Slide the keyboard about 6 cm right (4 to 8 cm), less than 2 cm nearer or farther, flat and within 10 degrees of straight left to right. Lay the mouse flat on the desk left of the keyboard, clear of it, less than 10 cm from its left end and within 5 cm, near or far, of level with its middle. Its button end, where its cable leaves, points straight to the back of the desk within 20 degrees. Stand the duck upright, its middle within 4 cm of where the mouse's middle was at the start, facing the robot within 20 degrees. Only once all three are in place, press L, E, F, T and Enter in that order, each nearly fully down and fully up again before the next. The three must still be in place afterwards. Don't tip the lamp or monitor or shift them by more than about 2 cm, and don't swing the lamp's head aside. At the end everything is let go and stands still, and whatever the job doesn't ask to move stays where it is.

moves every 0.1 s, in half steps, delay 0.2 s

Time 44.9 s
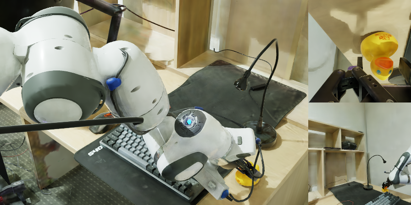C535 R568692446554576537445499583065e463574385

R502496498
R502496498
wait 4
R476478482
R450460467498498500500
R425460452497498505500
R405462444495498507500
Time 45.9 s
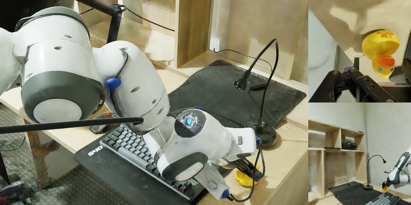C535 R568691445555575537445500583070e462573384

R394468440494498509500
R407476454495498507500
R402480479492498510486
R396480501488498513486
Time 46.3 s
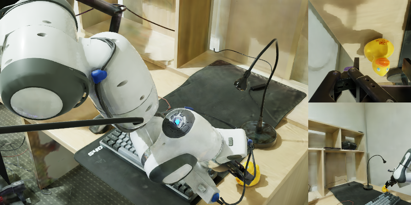C535 R559687437553577536444500583070e458565380

R389478515485496517488
R411480512487500515500
R413480516485502517482
R413482522483502518482
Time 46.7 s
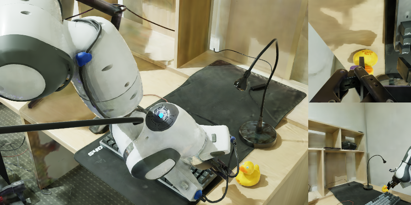C535 R548686437549580535442500581055e454558380

R406484529482500520485
R420482527483502518495
R418480527480502520487
R415482525477500525487
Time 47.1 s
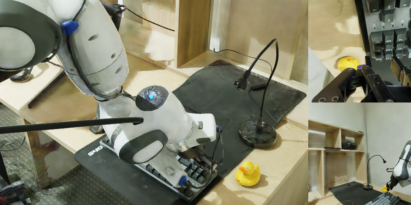C535 R535685443541586530439501579037e447551388

R418482527477500525489
R420482529473498530491
R422484526468498535492
R429486525465496540489
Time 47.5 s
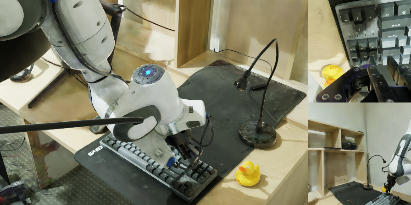C535 R526684447532592522437503578024e440545396

R442486526465496540495
R454488524463494540493
R463494520463494540500
R471500518463492540495
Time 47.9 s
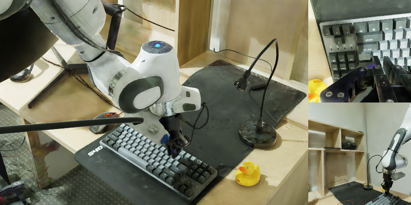C535 R513683451511599505434503575011e433542402

R476510521463492540500
R478522523463492540494
R479530527463492540500e571584557
R487540525470494533494e568584552
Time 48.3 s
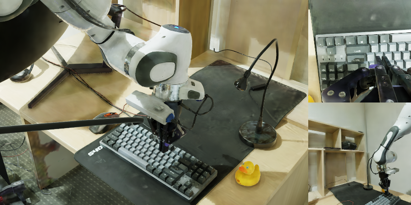C535 R507680452490599487430503571006e435544407

R495544526477496525500
R497542523484498520500
R496536521489498515500
R494530520490498512500
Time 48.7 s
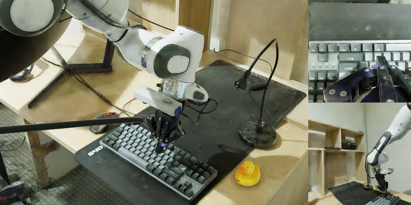C535 R504684454476593472427502568000e442553412

R492524520492498510500
R491522518492498510500
R491520518492498510500
R491516518493498507500
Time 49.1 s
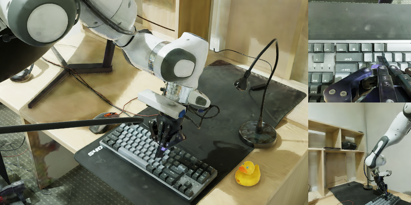C535 R504688454472590468426501567000e445558415

R493512516495500505500
R493508516
R495506513
R492504512
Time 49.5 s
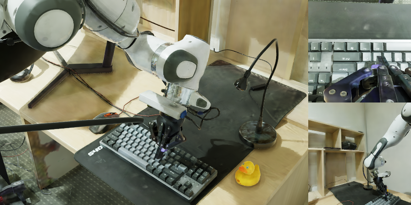C535 R503690455470589466426501567000e447561417

R492504512
R492504512
R496504509
R497504505
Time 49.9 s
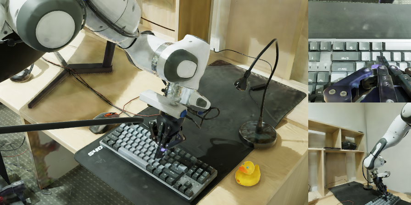C535 R503690455470589465426501567000e447561417

hold
hold
hold
hold
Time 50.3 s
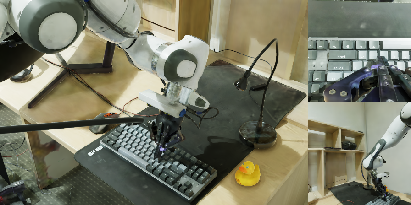C535 R502691457469588464426501567000e447563418

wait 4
R500510498
R500520498
R500532500
R500540502
R503536504
R507526507
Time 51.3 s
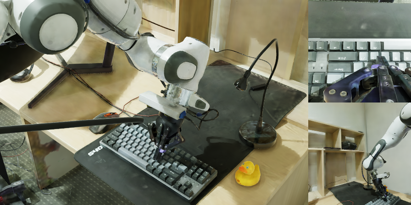C535 R502692456469588464426501567000e448563418

R507522507
R507522507
R507522507
R507522507
R507486507
R507450507
R502448510
R494450511
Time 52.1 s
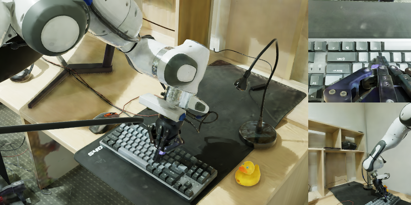C535 R502693456468587464426501567000e448564419

R467460529
R443470550
R427476564
R421480571
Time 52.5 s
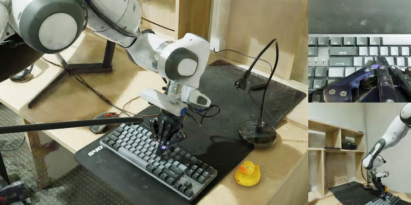C535 R503690459470589465426501567000e447563419

R423482565
R431482553
R443484540
R458484523
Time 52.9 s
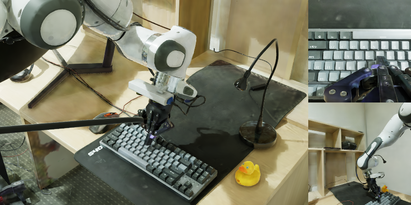C535 R495689469470589465426501567000e445563422

R464490515
R468494513
R468496515
R468498515
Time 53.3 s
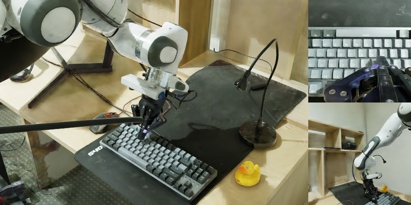C535 R490689475470589465426501567000e443563424

R471498516
R473496516
R475496517e500500500
R477496517e500500498
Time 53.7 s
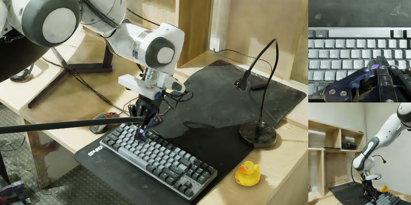C535 R487691477470588465426501567000e443563425

R482494514
R491492506
R496492503
R498490500
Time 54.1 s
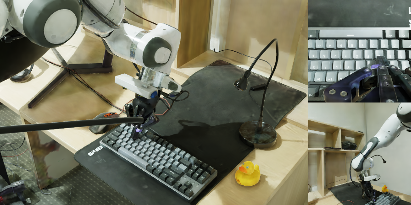C535 R484692479469588465426501567000e443564426

R498490500
R498490500
R498492498
R499492496
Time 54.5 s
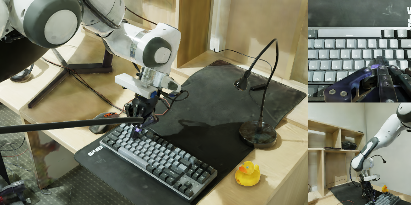C535 R484691480469588465426500567000e443564426

R499494496
R499494496
R499496496
R500496498
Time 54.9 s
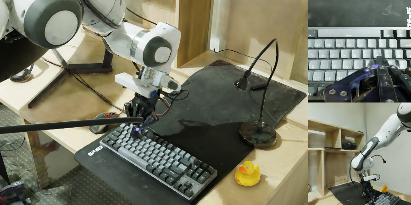C535 R484691480469588465426500567000e443564426

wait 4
R498508498
R498520498
R498530498
R498540498
R500538500
R500534502
R503526505
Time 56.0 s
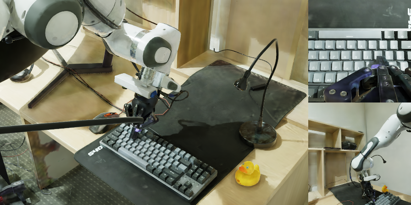C535 R484692479468588464426501567000e443564426

R506524507
R506522507
R506522507
R506486507
R506450507
R506448501
R504450491
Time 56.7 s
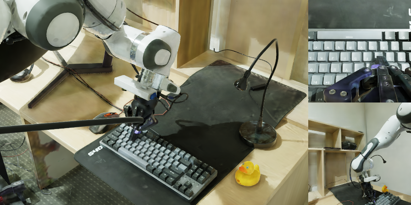C535 R483693479468587463426501567000e444565426

R500468478
R493486467
R492496461
R492500463
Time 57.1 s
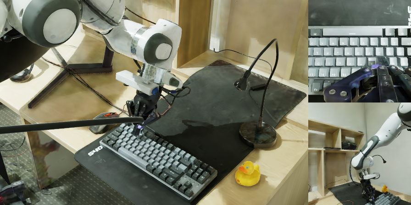C535 R486689479470589465426502567000e443563425

R496498468
R496498470
R496496472
R496496472502494502500
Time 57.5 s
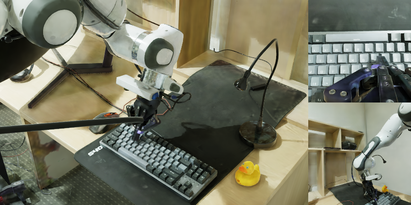C535 R486691476469588465427501569000e444563424

R497494476502494502500
R498490480502494502500
R496486482502494502500
R497486484502494502500
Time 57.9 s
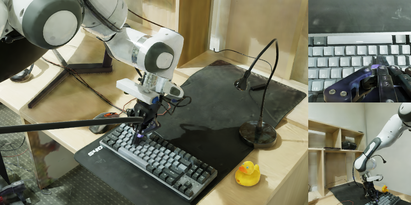C535 R486693474468588465427501569000e444563423

R497486486502494502500
R497486486502494502500
R498486488
R496488491
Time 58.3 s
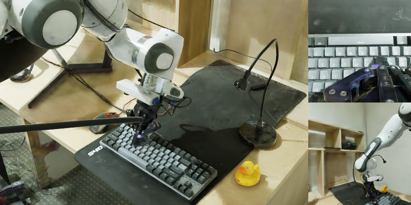C535 R486693473469588465427501568000e444562423

R497492495
R496496499
hold
R499502504
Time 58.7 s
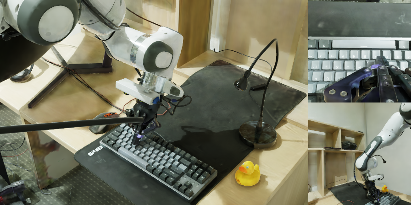C535 R486691472469588465425501567000e443561422

R499502504
R499502504
R499502504
R499502504
R499502504
R499502504
R501502504
R501502504
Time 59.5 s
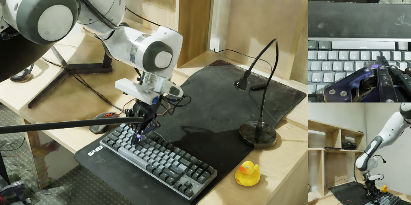C535 R485691471469588465425500567000e443560422

R503502504
R503512504
R503522504
R502532502
R502540502
R502532502
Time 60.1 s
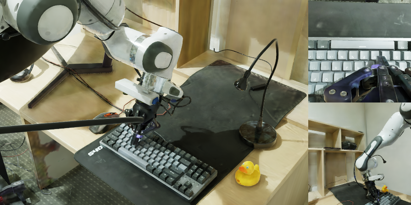C535 R485692472469588465426500567000e443560422

R504522501
R504522501
R504522501
R504522501
R504522501
R504486501
R504450501
R509448502
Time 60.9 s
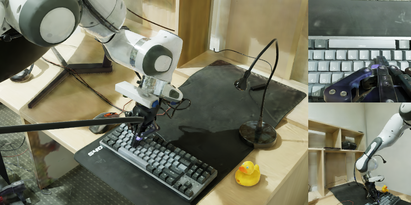C535 R485693472468588465426500567000e444561422

R511450502
R512470500
R512490500
R512502498
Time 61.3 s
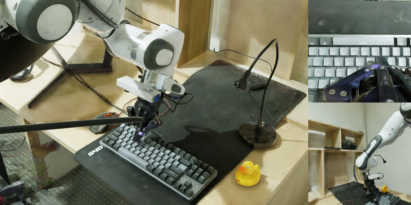C535 R487689473470589466426500567000e443560422

R514508497
R516512499
R516514499
R516514499
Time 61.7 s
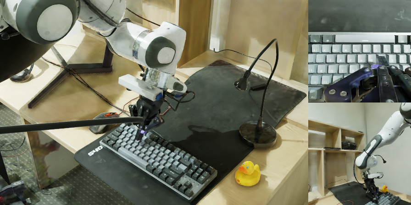C535 R488688473470589467426500567000e443560422

R512510498
R510504498
R507500496495498503500
R505498495
